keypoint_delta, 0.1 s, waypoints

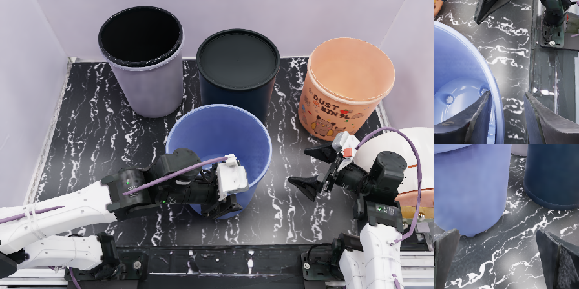R 208 752 387, -84 10 53, 54 1 84, 86. L 42 701 279, 89 43 13, 11 6 -99, 37. Camera 958, 0 86 51, 100 0 0

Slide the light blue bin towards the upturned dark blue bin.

R499500499501499500494498494 L500456498500499505499497504
